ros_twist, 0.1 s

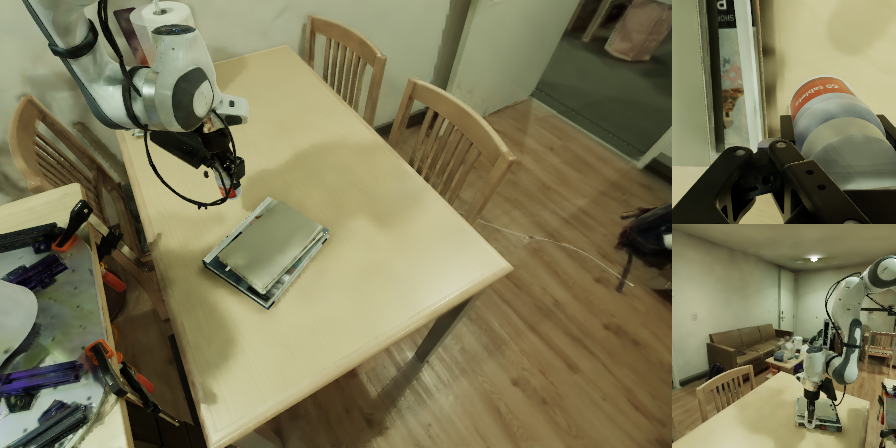R 431 210 126, 1 -1 -100, -40 92 -1, 52. Camera 348 -430 722, 32 52 -79, 86 -51 1

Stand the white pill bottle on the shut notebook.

twist: {linear: {x: 0.054, y: -0.254, z: 0.002}, angular: {x: -0.01, y: 0.02, z: -0.21}}
gripper: {position: 0.011}
